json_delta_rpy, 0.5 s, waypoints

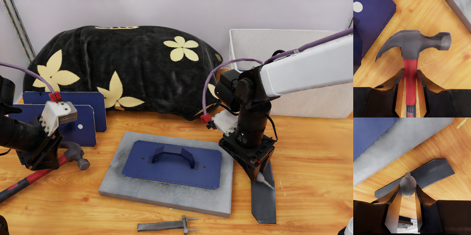R 232 -186 32, 4 -1 -100, 71 -70 3, 23. L 241 292 52, 41 -41 -81, -77 -64 -6, 23. Camera -155 -23 549, 75 4 -67, 3 -100 -2

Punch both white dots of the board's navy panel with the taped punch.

{"right": {"position": {"x": -20.9, "y": -11.5, "z": -10.6}, "rotation": {"roll": -1.9, "pitch": 5.2, "yaw": 0.0}, "grip": 0.00}, "left": {"position": {"x": -13.6, "y": -5.7, "z": -20.1}, "rotation": {"roll": -2.2, "pitch": 3.9, "yaw": 0.6}, "grip": 0.00}}
